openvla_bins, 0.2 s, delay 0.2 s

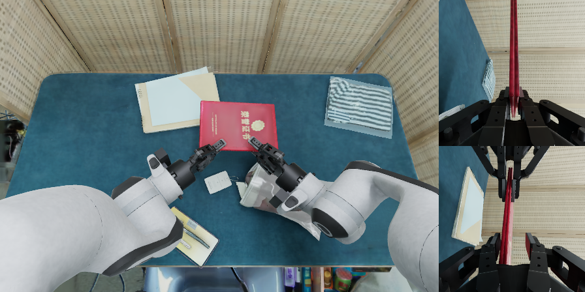R 97 0 723, -71 -65 28, -1 -39 -92, 35. L -1 1 730, 77 -57 28, 5 -39 -92, 9. Camera 871, 1 -36 -93

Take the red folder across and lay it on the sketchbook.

128 128 128 128 128 128 105 128 128 129 128 128 128 0
